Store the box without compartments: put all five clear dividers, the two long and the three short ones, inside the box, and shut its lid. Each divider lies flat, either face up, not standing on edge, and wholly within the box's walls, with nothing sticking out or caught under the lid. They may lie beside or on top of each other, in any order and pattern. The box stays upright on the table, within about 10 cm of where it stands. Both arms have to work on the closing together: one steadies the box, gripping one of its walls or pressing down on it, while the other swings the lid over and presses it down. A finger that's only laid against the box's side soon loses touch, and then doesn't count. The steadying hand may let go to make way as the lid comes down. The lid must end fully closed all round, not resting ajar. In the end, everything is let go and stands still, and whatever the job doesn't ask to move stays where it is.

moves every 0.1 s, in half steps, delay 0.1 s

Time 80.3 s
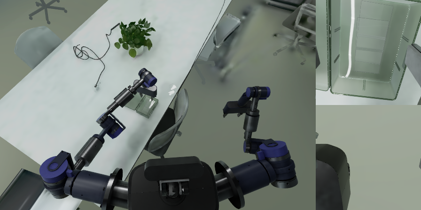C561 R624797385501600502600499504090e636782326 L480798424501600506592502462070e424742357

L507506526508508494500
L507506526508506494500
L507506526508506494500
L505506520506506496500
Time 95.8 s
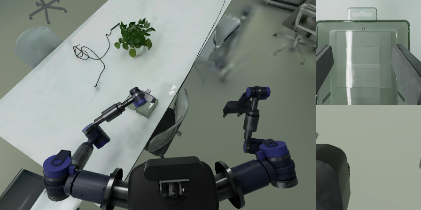C561 R624797385501600502600499504090e636782326 L483803424522591536586500450051e400759348

L498502496
hold
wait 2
L498512502
L498522502
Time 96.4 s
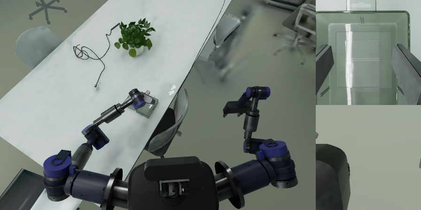C561 R624797385501600502600499504090e636782326 L482803423522591536586499450051e398760346

L498528500502498500500
L498528500
L498528500
L500528500
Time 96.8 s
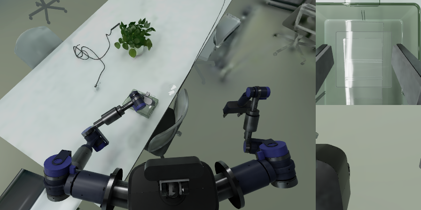C561 R624797385501600502600499504090e636782326 L482809423521590537587500451051e398762345

L500528500
L498528502
L498528502
L498516500
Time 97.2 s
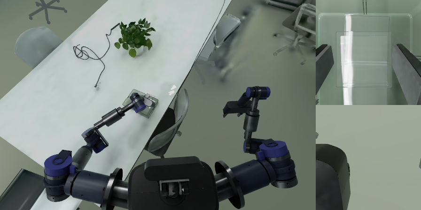C561 R624797385501600502600499504090e636782326 L481815424521590537587500451051e398763343

L500504498500500500514
L500498500500500500512
L500484500
L500470500
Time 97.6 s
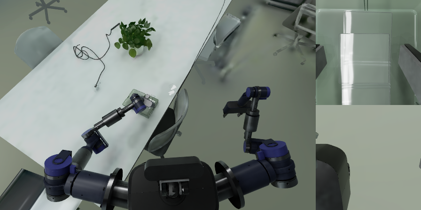C561 R624797385501600502600499504090e636782326 L481816423521591537587500451063e397764343

L500436500500502500509
L500406500500500498509
L465414488499488486520
L429434475495480476518
